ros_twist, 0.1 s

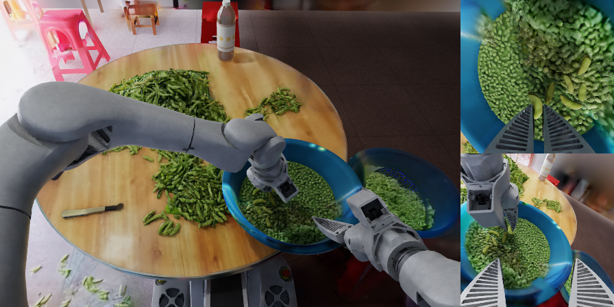R 363 -259 231, 76 2 -65, 34 -86 37, 119. L 511 -138 94, 30 -23 -93, -46 81 -35, 15. Camera 37 20 825, 63 -4 -77, -3 -100 3

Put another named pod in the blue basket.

right_twist: {linear: {x: 0.000, y: 0.000, z: 0.000}, angular: {x: 0.00, y: 0.00, z: 0.00}}
right_gripper: {position: 0.119}
left_twist: {linear: {x: 0.010, y: -0.015, z: -0.023}, angular: {x: 0.00, y: 0.00, z: 0.00}}
left_gripper: {position: 0.013}
